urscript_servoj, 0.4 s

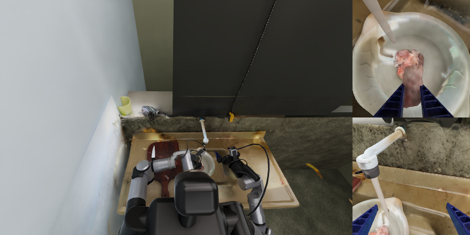R joints 4 -37 -30 -136 -60 57 -96, 437 -320 306, 92 26 -29, 28 -96 1, 103. L joints -78 21 -58 -92 52 74 57, 406 -150 168, 34 -43 -84, -78 -62 0, 25. Camera -76 64 1216, 68 -4 -73, -3 -100 3
servoj([0.0742, -0.6521, -0.5215, -2.3778, -1.0477, 1.0024, -1.6737]) # right
rq_move(0) # right
servoj([-1.3551, 0.3589, -1.0188, -1.6084, 0.9037, 1.2881, 0.9928]) # left
rq_move(194) # left

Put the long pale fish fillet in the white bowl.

servoj([-1.2848, 0.2116, -1.1124, -1.3037, 0.8345, 1.0261, 1.1596]) # left
rq_move(199) # left
